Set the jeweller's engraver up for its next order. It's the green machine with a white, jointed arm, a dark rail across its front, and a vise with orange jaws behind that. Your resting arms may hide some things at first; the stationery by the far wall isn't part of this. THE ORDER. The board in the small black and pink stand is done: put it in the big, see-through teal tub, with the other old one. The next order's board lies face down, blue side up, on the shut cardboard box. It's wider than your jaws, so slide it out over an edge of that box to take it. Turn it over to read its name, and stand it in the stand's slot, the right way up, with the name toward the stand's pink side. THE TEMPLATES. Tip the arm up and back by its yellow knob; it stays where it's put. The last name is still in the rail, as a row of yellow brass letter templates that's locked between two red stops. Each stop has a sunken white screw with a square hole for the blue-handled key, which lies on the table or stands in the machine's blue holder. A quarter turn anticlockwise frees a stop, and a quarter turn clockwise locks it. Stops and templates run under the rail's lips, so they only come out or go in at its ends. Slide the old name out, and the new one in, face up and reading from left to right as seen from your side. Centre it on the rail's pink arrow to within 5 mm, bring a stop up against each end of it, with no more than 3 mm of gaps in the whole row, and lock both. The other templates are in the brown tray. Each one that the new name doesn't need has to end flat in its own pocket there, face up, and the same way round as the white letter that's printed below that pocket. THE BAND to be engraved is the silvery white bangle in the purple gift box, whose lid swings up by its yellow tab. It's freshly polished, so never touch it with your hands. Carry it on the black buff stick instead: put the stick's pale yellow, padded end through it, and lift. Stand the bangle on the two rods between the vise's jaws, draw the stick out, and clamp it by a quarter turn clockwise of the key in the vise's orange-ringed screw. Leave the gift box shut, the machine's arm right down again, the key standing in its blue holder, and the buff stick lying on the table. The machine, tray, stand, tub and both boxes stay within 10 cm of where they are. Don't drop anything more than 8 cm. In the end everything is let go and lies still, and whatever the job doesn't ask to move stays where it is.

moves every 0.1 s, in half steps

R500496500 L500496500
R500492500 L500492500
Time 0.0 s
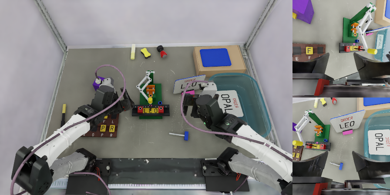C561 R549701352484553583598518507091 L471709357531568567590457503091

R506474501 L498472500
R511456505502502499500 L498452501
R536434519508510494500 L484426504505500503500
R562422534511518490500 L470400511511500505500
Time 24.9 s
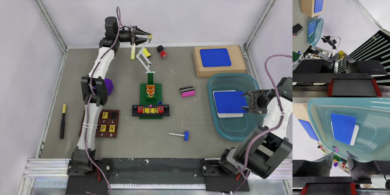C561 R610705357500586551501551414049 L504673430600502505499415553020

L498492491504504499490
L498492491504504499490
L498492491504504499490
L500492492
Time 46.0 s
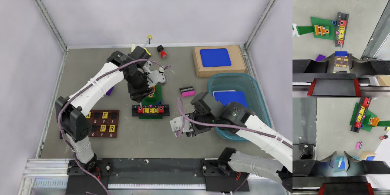C561 R545696326456587521483469594029 L491693358535594501513497401043

R506488576480582553500 L489536512509522504490
R512486582483584551500 L494536509505512503490
R523486588487584550500 L492534506503506505490
R531486590490584549500 L493534504
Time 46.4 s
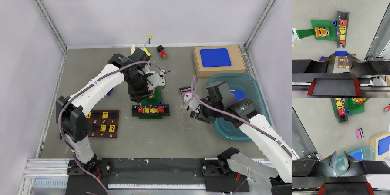C561 R553694337455581537533477591029 L491696359535594501506499400043

R544488594494584548500 L491528504
R555490594497584547500 L491526502
R558492591497578543500 L489522501
R558492589500574541500 L490520499
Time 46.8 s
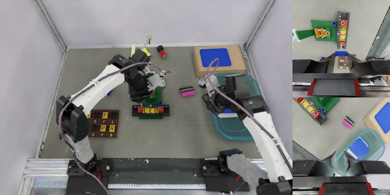C561 R567693348465577554574488566029 L491698359535594502506500400043

R542492579503558536500 L488518499
R531488572507546531500 L488516499
R512484559510528525500 L488516499
R502484550512516519500 L488516497
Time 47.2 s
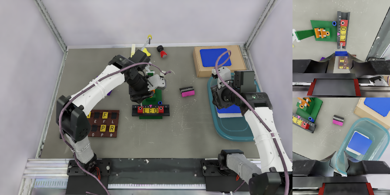C561 R574694353473576559590497544029 L491699359535594502506499400043

R494482542515506516500 L488514499
R488482538515500512500 L492508500
R487482536516498510500 L495502503
R487484534514496510500
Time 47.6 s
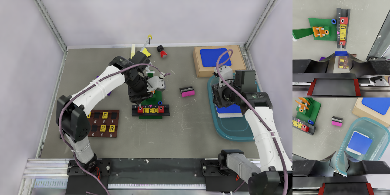C561 R574693354474575560591499541029 L490700359533594502506500400043

R487484534514496510500
R488486530512496509500
R492488525511496507500
R496492517507496504500
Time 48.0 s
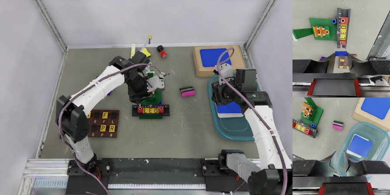C561 R573692357470572563591500543029 L490700359533594502506500400043

R497494512506498501500
R499498506
hold
hold
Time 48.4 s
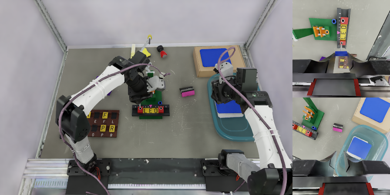C561 R572691359469570565590500543029 L490700359533594502506500400043

R501504496
R501504496
R501504496
R501504496
R503504497
R503504497
R503504497
R501504496
R503504497
R503504497 L500504498
R503504497 L500506498
R501504496 L500510500498500501490
R501504496 L503508503
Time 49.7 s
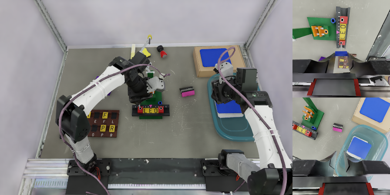C561 R573691359469570565590500543029 L490701359532595501506499400043

R501502496 L505508503498500501490
L505512503
L505514503
L505516503495500503490
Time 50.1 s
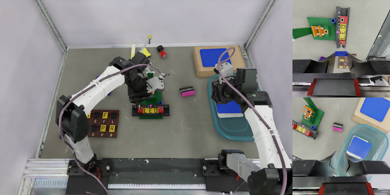C561 R573691358470571564590500543029 L490701359532595501506499400043

L505520503495500503490
L505524505493500504490
L505528505493500504490
L505532505492500506490
L505530503492502506490
L505528503493502504490
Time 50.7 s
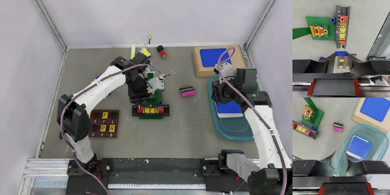C561 R573691358470571564590500543029 L489702359531595500506498400043

L505524503493502504490
L505520503495502503490
L505520503495502503490
L505518503
L505518503
L505516503
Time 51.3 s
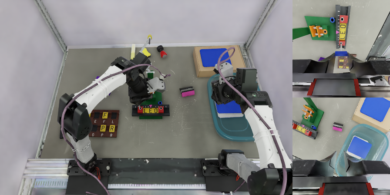C561 R573691358470571564590500543029 L490703359530595499506497400043

L505516503
L506516501
L506516501
L504516501
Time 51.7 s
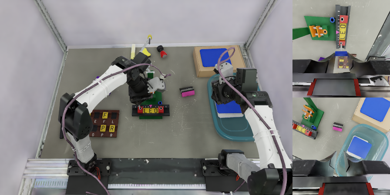C561 R573691358470571564590500543029 L490703359530595499506497400043

L504516501
L504516501
L504516501
L504516501
L504516501
L506510501
L506506501500500500490
L506494501503500497490
L508482502506500493490
L508478502508500494490
L508474502508500492490
L508474502508500492490
L506474501508500492490
L508474502508500492490
L508474502508500494490
L508474502508500494490
L508474502508500492490
L505474503508500494490
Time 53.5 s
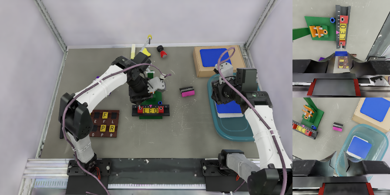C561 R573691358470571564590500543029 L490703359531595499505497400043

L503476503508498494490
L500478498505498495490
L500482498
L500492498
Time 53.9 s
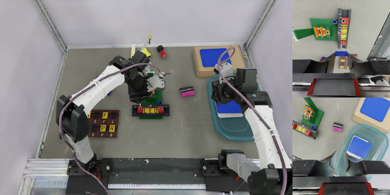C561 R573691358470571564590500543029 L490700360533594503506501400043

hold
L500504498
L500504498
L500504500
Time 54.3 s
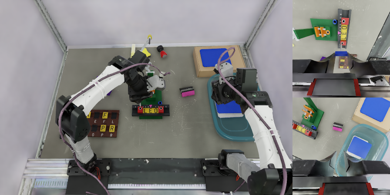C561 R573691358470571564590500543029 L490699360533594503506501400043

L500504500
L500504500
L500504500
L500506498
L500506498
L499506498
L500506498
L499510498497500505490
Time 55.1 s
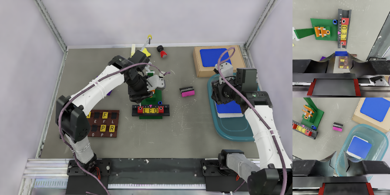C561 R573691358470571564590500543029 L490699360533594503506501400043

L499512496498500510490
L499514496497498514490
L497512495498498516490
L494508499499498512490
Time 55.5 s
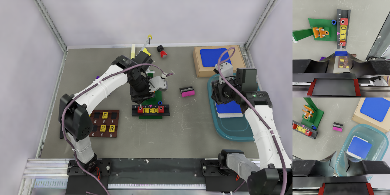C561 R573691358470571564590500543029 L492700359530595501506499400043

L490506499500498508490
L489504501500498506490
L491502504
L491502504
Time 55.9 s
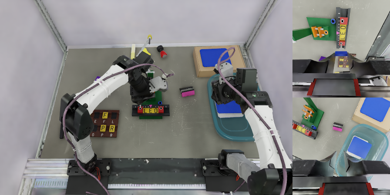C561 R573691358470571564590500543029 L491701359529596501506499400043

L491502504
L493502504
L495502503
L497502503
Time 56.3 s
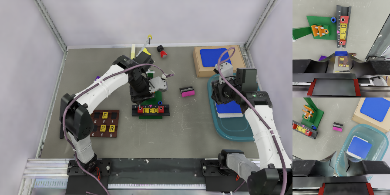C561 R573691358470571564590500543029 L490701359527596501507500400043

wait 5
L502500499
L504500499
L506500500
L506500501
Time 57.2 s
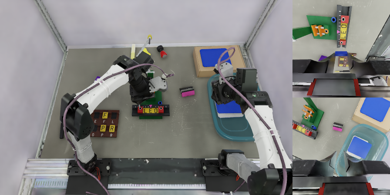C561 R573691358470571564590500543029 L490701359527596502507500400043

L506500501
L504502499
L503502497
L503502497
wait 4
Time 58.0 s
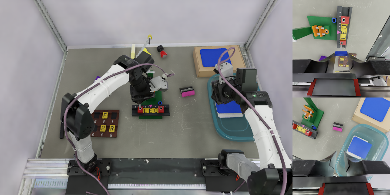C561 R573691358470571564590500543029 L491701360527596502507500400043

hold
hold
hold
hold
L500500498
L502500499
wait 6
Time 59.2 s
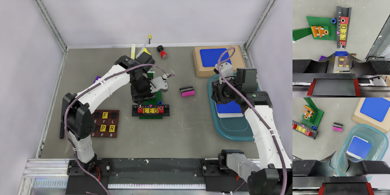C561 R573691358470571564590500543029 L491701359527596501507499400043

L501496502
L501496502
L501496502
hold
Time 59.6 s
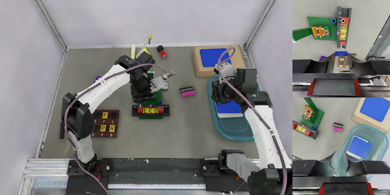C561 R573691358470571564590500543029 L492701359527596501507499400043

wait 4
L500502500
L500504500
L500508500498500501490
L500510500
L500514500
L502512500497500503490
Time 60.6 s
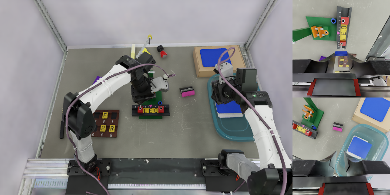C561 R573691358470571564590500543029 L492702360526597500507499400043

L500514500
L500516500497500503490
L500518500497500503490
L500514500
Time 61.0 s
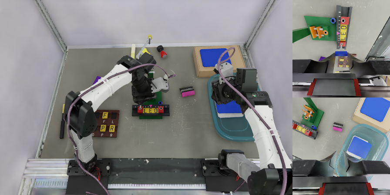C561 R573691358470571564590500543029 L492704360525597499507497400043

L500514498497500503490
L500510498
L500508500
L500504500
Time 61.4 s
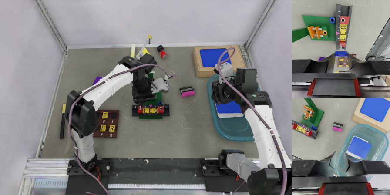C561 R573691358470571564590500543029 L492705360524597498507496400043

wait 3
L498502500500500498490
L496504499502500492490
L493508496505500489490
L487508493506500485490
L485506492504500483490
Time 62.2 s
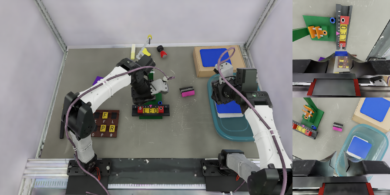C561 R573691358470571564590500543029 L491706359527596501507499400043

L491508494502500484490
L493508496499502487490
L495508495498502491490
L497508495498504493490
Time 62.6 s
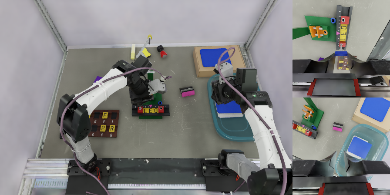C561 R573691358470571564590500543029 L490705359530595502508500400043

L497508495499500496490
L497508495499498496490
L497508495497480495490
L499508498497464497490
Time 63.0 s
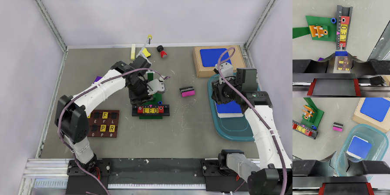C561 R573691358470571564590500543029 L490705359532595504511500401043

L498508500495440497490
L498508500496424499490
L495508503496412499490
L495510503496404501490
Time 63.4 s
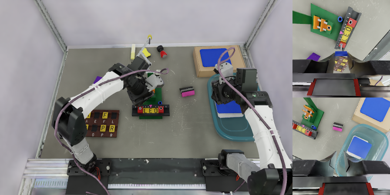C561 R573691358470571564590500543029 L490705359532594513541499409043

L495508503496402501490
L496510501496400501490
L494510500496398501490
L494508500498398501490
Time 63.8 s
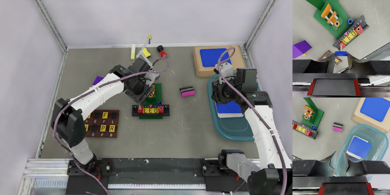C561 R573691358470571564590500543029 L489705360523594524575498434043

L494510500498398501490
L492508498498398501490
L492508498498398501490
L492510498496400501490
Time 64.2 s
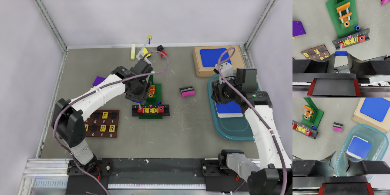C561 R573691358470571564590500543029 L489705360512594532596497473043

L494508499495412503490
L494510499495422503490
L497508497497444505490
L499508496497460503490
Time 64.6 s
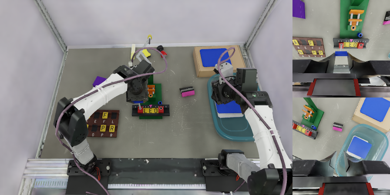C561 R573691358470571564590500543029 L488705360502594533600496505043

L499508496497476505490
L501508496497484505490
L500508498497490505490
L502508499497494505490
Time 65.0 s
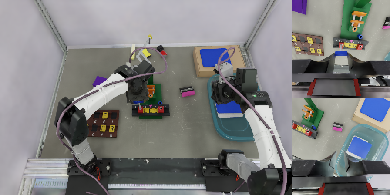C561 R573691358470571564590500543029 L488705360499594533599496513043

L502508499497496505490
L501508496
L499508496
L499508496
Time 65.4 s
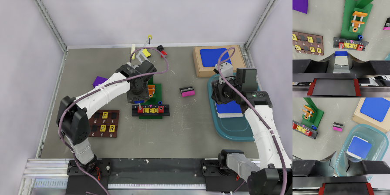C561 R573691358470571564590500543029 L488705360497594533599498515043

L499508498
L500508498
L500508498
L499508498
L499508498
L500508498498504500490
L499508498498508501490
L499508498500522502490
L499508498500534502490
L499502498500540502490
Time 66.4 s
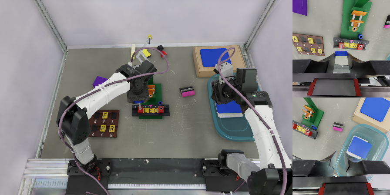C561 R573691358470571564590500543029 L488705360499595533600499508043

L499496498500540502490
L497480497500530500490
L495464497500520500490
L494452499500512498490
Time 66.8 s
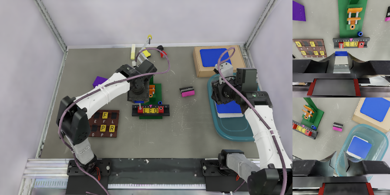C561 R573691358470571564590500543029 L489705360501595532600500497043

L496438501500508498490
L494440500503508497490
L494448499503506497490
L491462502505506497490
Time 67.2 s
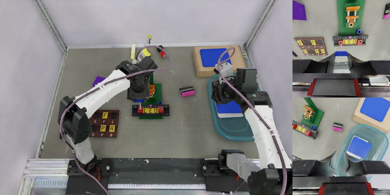C561 R573691358470571564590500543029 L489701359502596529600500496043

L493464504507506498490
L498464510509508496490
L501462513510510494490
L513456514512526495490
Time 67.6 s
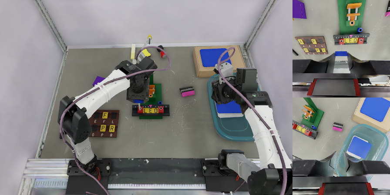C561 R573691358470571564590500543029 L489701358501596527600500494043

L523450514512540495490
L536446511512562495490
L547446510510578494490
L552450507509590496490
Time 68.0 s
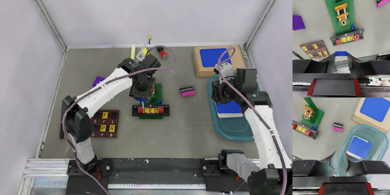C561 R573691358470571564590500543029 L494698359509596526595499470043

L554454507509596496490
L554460505510600494490
L553462503510602494490
L553464503510604492490
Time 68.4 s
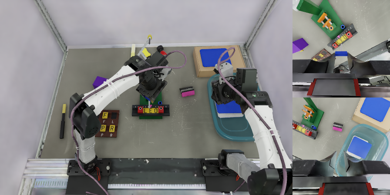C561 R573691358470571564590500543029 L503697359520596519574498433043

L555464504510604492490
L555470502510602492490
L553474501510602492490
L546480499510592492490
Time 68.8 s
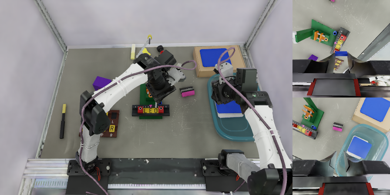C561 R573691358470571564590500543029 L511698358527596508539497408043

L539482500509582490490
L526484502509560490490
L517482504509542488490
L511482507509526488490
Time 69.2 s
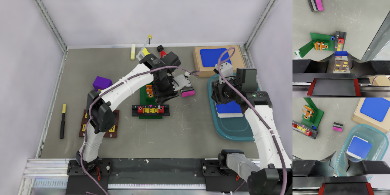C561 R573691358470571564590500543029 L515700358528596500514496401043

L509484506509516488490
L506490508509512490490
L506492508507510489490
L508482508509508488490
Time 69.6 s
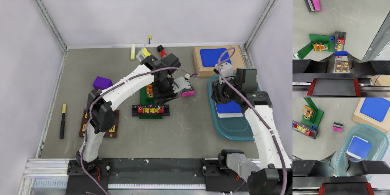C561 R573691358470571564590500543029 L514703357527596498511495401043

L510480511510508486490
L510480511510508486490
L510480511509508488490
L510480511509508488490
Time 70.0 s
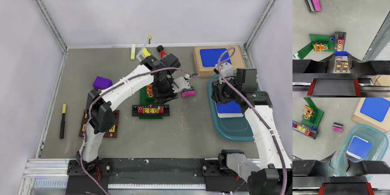C561 R573691358470571564590500543029 L514703357527596499511495401043

L510480511509508488490
L510480511509506488490
L510480511507504489490
L510482511506502491490
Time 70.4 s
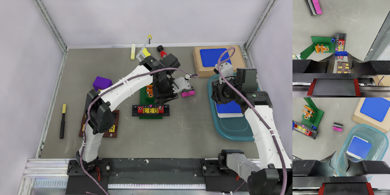C561 R573691358470571564590500543029 L516702358531595500507498400043

L502482507504500493490
L494484499
L491486496
L489486493
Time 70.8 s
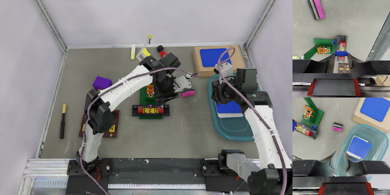C561 R573691358470571564590500543029 L517702359533594501506499400043

L489488493
L489494493
L491498494
L495502497
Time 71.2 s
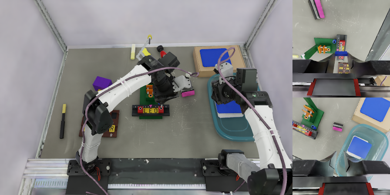C561 R573691358470571564590500543029 L516700358534594501506499400043

L496504499
L498504500
hold
L501504502
L501504502
L501504502
L501504502
L501504502
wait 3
L501504502
L503506505
L502506507
L504506509
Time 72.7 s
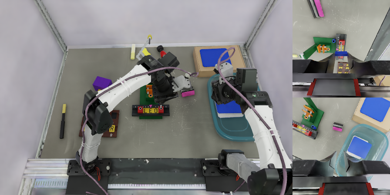C561 R573691358470571564590500543029 L516700358533594501507499400043

L504506507
L504506507
L505506505
L507506506
L507506506
L507506504
L507506504
L507506504
